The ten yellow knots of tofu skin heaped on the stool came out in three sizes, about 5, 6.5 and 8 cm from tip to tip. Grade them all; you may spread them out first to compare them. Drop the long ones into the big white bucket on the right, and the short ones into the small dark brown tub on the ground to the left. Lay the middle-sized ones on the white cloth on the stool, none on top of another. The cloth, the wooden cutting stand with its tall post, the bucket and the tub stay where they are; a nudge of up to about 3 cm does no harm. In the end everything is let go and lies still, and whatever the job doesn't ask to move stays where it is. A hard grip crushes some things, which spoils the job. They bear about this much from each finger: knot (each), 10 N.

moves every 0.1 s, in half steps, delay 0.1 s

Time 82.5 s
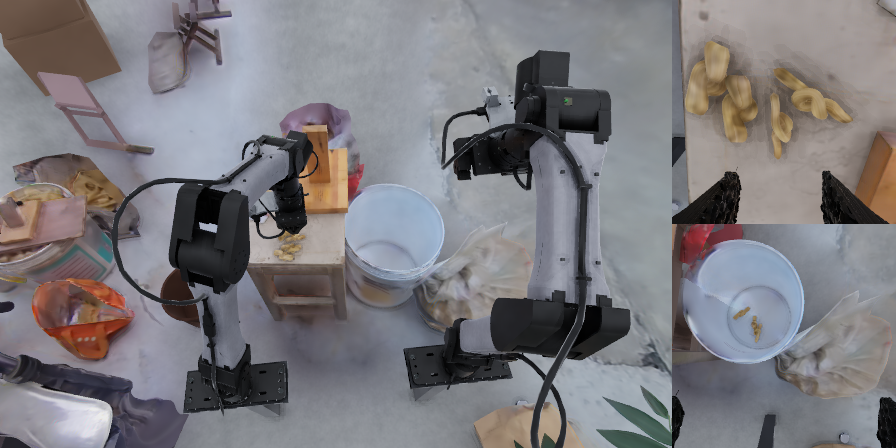C559 R563635361497589546600499509094 L471695368499600499487501599043

hold
hold
L498514500500498500484
L498526498500496500484
L498542498500494500491
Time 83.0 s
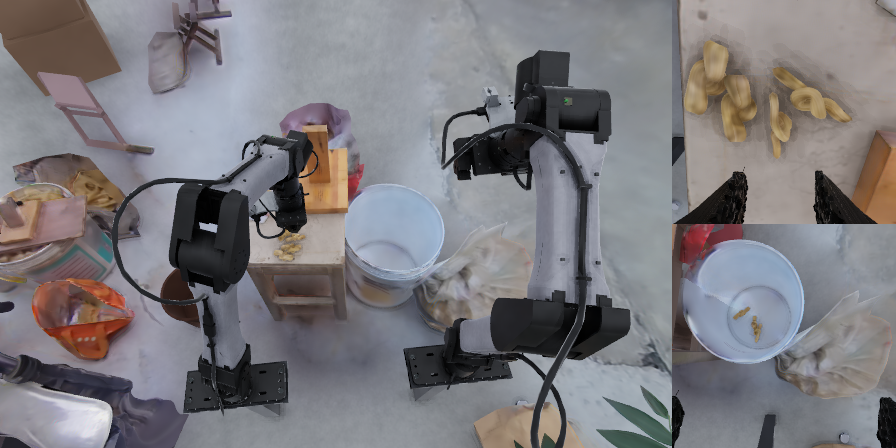C559 R563635361497589546600499509094 L471695369499600499487501599032

L498554498500492500500
L498556500502492500500
L498546504504494498500
L500536506504494498500
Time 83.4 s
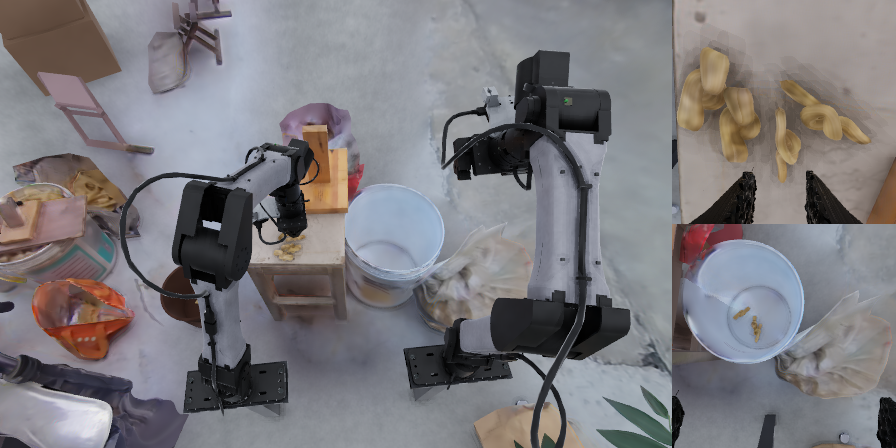C559 R563635361497589546600499509094 L470701367499600497485503599028

L500530508504496498500
L498532506504496498500
L496532502
L496528500
